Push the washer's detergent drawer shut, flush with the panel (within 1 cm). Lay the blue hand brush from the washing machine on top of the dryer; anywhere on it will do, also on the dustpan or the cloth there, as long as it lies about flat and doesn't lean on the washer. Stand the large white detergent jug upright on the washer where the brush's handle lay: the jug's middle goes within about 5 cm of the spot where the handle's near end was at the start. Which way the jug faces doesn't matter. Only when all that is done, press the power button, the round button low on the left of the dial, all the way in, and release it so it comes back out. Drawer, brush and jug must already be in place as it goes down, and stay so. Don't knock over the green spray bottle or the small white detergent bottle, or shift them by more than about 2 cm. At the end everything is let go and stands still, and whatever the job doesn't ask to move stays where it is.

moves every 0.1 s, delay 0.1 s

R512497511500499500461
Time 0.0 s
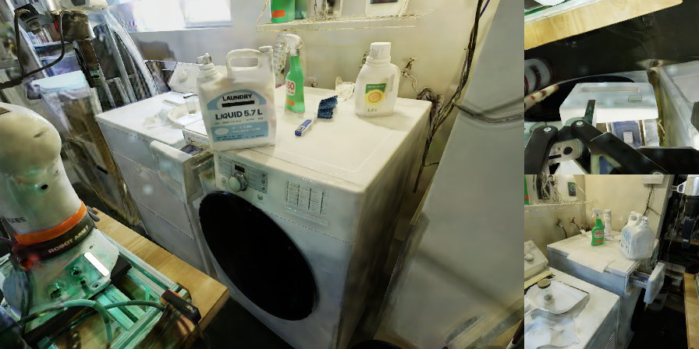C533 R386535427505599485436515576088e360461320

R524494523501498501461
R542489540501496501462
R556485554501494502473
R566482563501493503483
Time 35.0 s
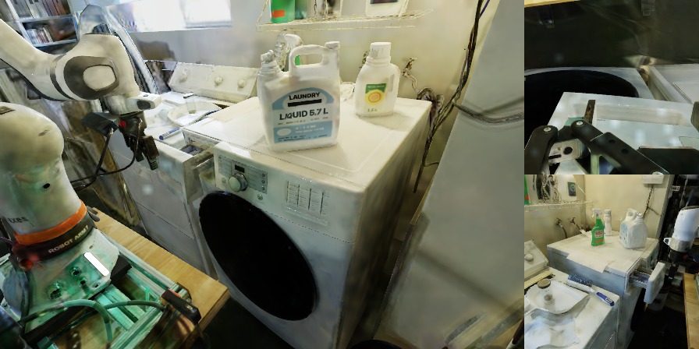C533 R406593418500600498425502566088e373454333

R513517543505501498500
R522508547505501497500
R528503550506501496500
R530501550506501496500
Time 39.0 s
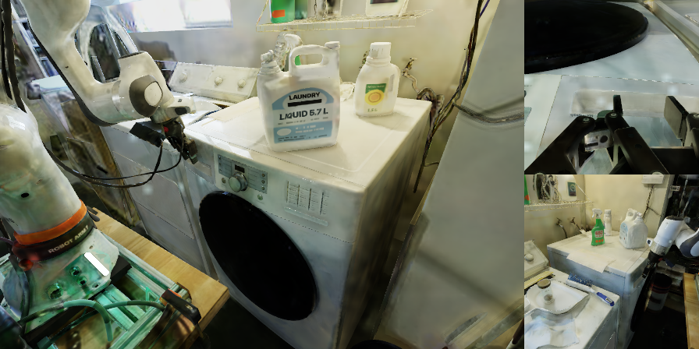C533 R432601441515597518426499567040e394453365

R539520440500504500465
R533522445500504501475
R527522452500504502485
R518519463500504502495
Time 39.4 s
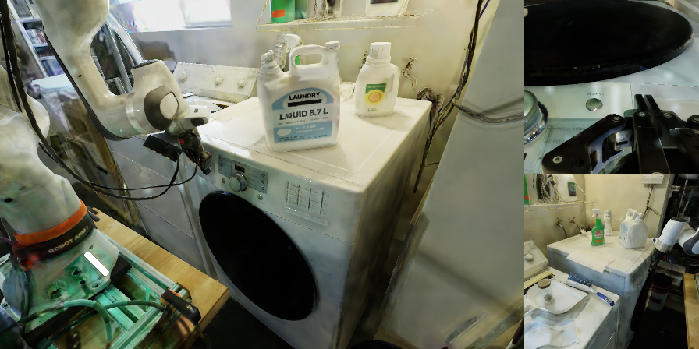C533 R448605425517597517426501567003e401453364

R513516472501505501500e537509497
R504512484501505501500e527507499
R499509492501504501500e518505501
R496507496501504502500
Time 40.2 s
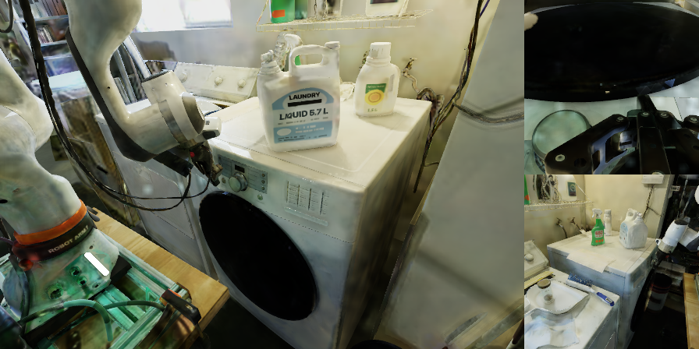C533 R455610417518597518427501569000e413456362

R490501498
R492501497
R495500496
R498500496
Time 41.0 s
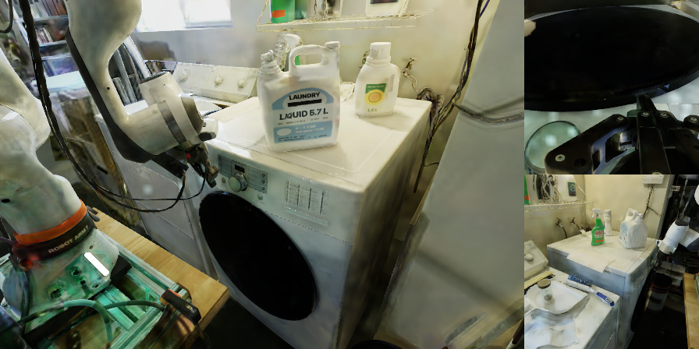C533 R452610417516597517429500570000e413456363

R501498499
R501498499
R501498499
hold
hold
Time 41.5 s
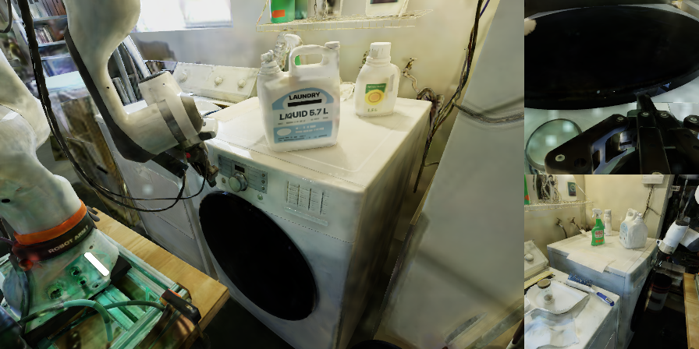C533 R452610417517597517429500570000e412456363

hold
R504502504
R508503508501500499500
R512504512
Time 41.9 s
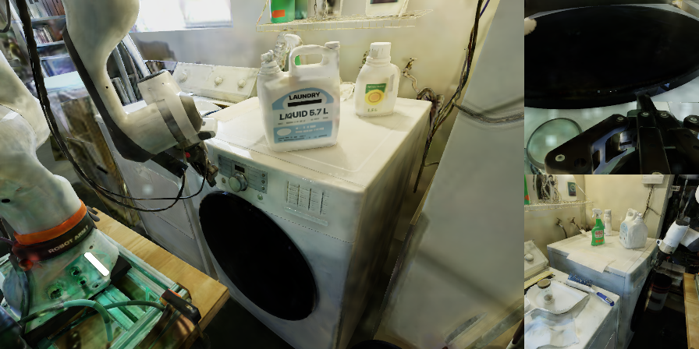C533 R452610416517597517429500570000e412456363

R515506516
R516508517
R513511517
R511512515
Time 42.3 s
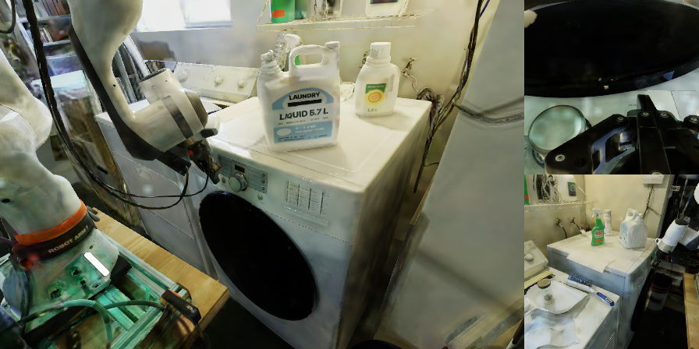C533 R455609419519596519429501570000e413456363

R509512514
R507511511
R505510509
R503509508
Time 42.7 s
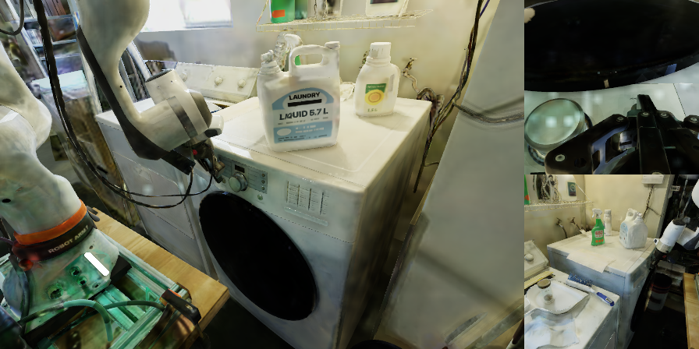C533 R457609421519596519430500571000e415457364

R503509507
R503509507
R502508507
R503506506
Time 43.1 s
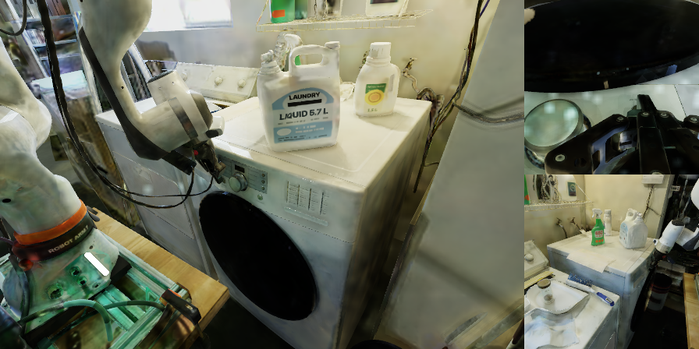C533 R457610421519597518429500571000e416457364

R503503506
R505500505
R505498505
R506496504
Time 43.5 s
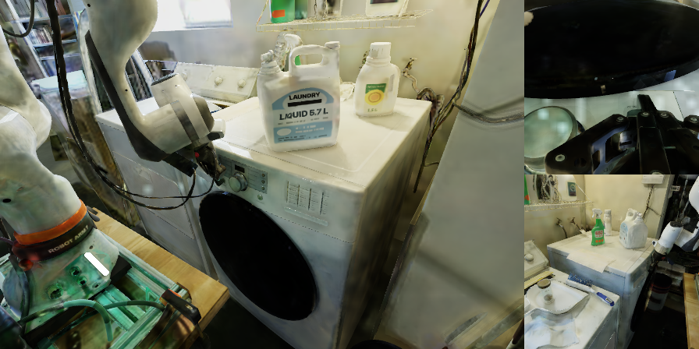C533 R456613421517597517429500570000e418458365

R506496504
R506496504
R506496504
R506496504
R506496504
R500494498500500500500
R493492491499500501500
R487486484498501502500
R481480476498501500500
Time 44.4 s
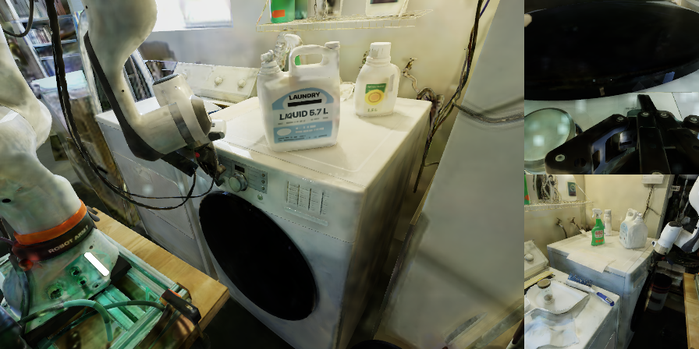C533 R456613422515597517429499570000e417458365

R483478474497500501500
R486465473496500501500e420477476
R490454476495499501500e416478461
R491440481495499503540e411481444
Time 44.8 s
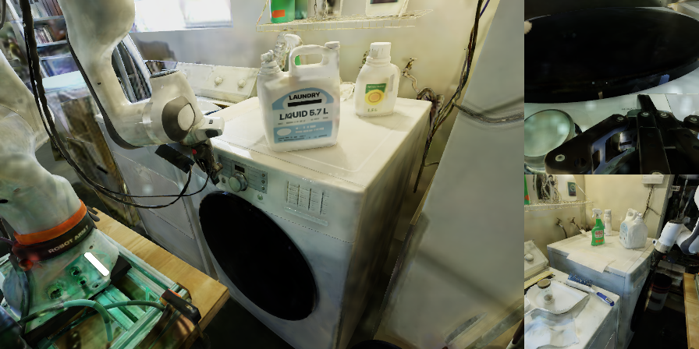C533 R455610420514598515430499571000e409455363

R487425488496499505540e409484427
R481420494499498507540e415489420
R480422498501498506540
R485447493502499503539
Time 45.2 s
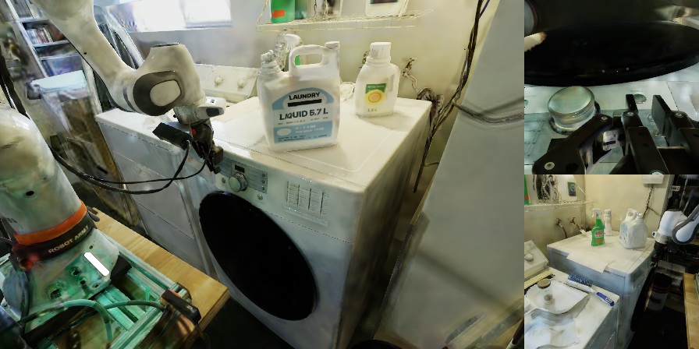C533 R456598418511599507430503571022e394451357

R491472487501500501529
R494491486501501501520
R495500486500501501510
R495503487
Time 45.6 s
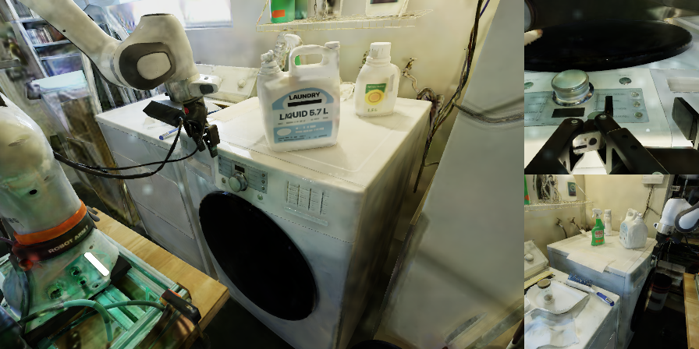C533 R453584419509599509428500570060e383451344

R495502488
R496501490
R497498493
R498497496
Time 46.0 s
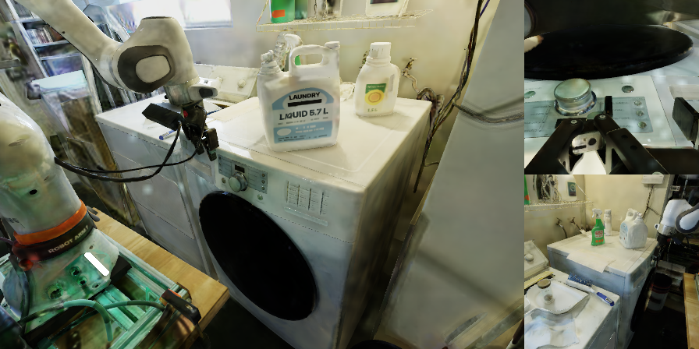C533 R452586417508599508429500570060e383451344

R499497499
R500498500
hold
hold
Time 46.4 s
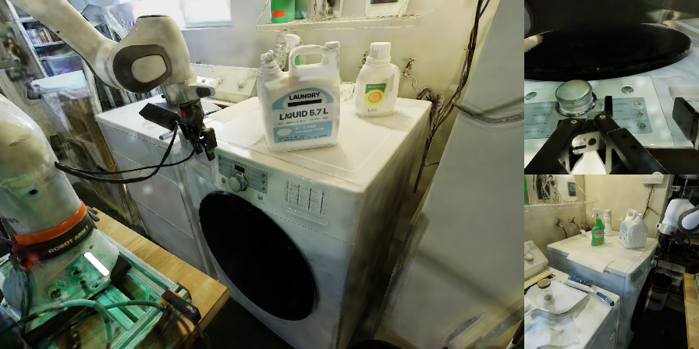C533 R452585416508599509429500570060e381451342

hold
hold
hold
hold
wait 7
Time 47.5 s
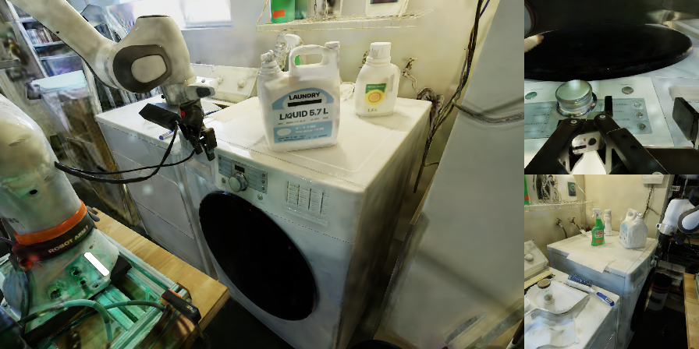C533 R452585416508599509429500570060e381451342

hold
R502499501
R502499501
hold
hold
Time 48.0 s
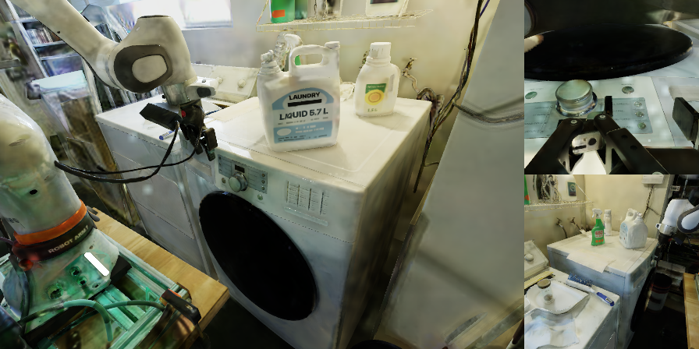C533 R452585416508599509429500570060e381451342

hold
hold
hold
hold
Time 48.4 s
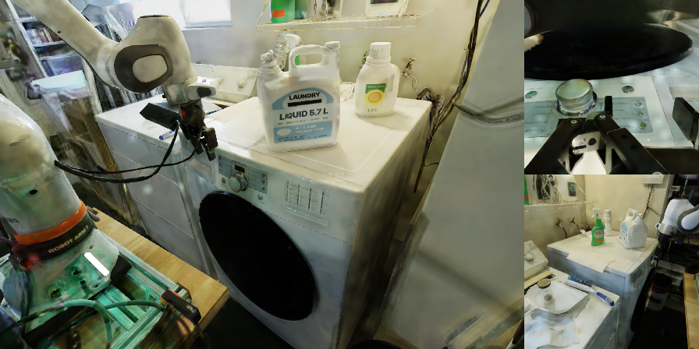C533 R452585416508599509429500570060e382451342

done
